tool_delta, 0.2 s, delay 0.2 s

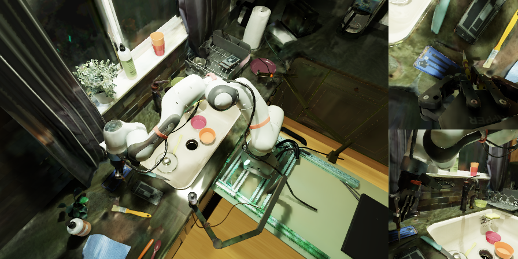R -370 1075 384, -14 96 -26, 13 -24 -96, 19. Camera 1182, 0 85 52, 100 0 0

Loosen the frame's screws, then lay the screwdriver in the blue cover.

R504489505493495536481
